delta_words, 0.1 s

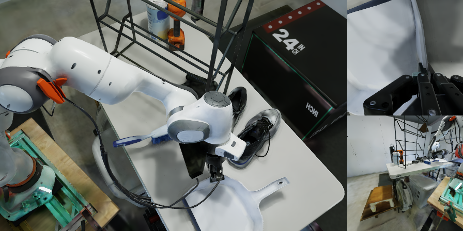R 134 899 280, 6 95 -32, -22 32 92, 5. Camera 947, 0 86 51, 100 0 0

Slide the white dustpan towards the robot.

R left 18 down 9 near 3 tipnear 1 cw 8 tipright 1 close 5
